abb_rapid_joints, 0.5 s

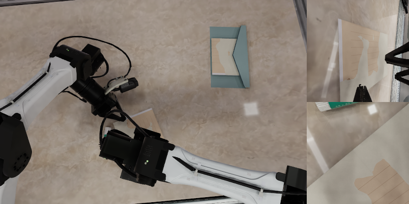R joints 68 129 105 -53 1 -1, 190 49 47, 10 19 -98, 93 -37 3, 91. L joints -28 143 112 -80 51 43, 300 91 40, -56 -58 -59, -61 -19 77, 0. Camera 156 -6 752, 25 0 -97, -9 -100 -2
T_ROB_R: MoveAbsJ [67.6,128.6,104.7,-53.1,1.3,-1.2], vmax, fine, tool0;
T_ROB_R: g_MoveTo 90.9;
T_ROB_L: MoveAbsJ [-27.8,143.0,112.4,-79.5,51.3,43.0], vmax, fine, tool0;
T_ROB_L: g_MoveTo 0.0;

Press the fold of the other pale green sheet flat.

T_ROB_R: MoveAbsJ [69.1,129.8,107.8,-63.6,1.9,-25.7], vmax, fine, tool0;
T_ROB_R: g_MoveTo 90.4;
T_ROB_L: MoveAbsJ [-28.1,145.5,111.8,-78.5,50.5,43.8], vmax, fine, tool0;
